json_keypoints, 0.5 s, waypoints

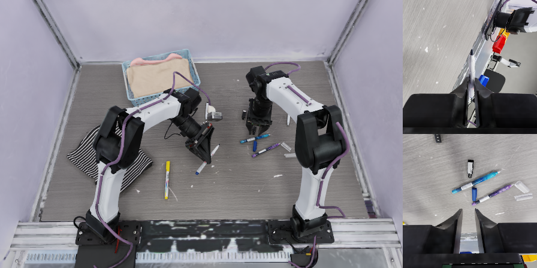R 339 -188 82, 7 0 -100, -20 -98 -2, 25. L 220 -17 108, -51 -69 -52, -29 -43 85, 9. Camera -159 -9 949, 49 1 -87, 0 -100 -2
{"right": {"points": [330.5, -187.7, 201.5, 343.2, -165.3, 82.1, 334.0, -209.7, 81.5]}, "left": {"points": [280.6, 65.6, 170.1, 215.5, -23.2, 120.3, 224.1, -10.7, 95.3]}}

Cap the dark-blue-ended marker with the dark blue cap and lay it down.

{"right": {"points": [327.3, -194.9, 177.8, 330.1, -173.0, 57.7, 323.0, -218.0, 57.9]}, "left": {"points": [260.6, 65.8, 175.1, 190.6, -16.8, 122.4, 197.0, -8.9, 105.2]}}
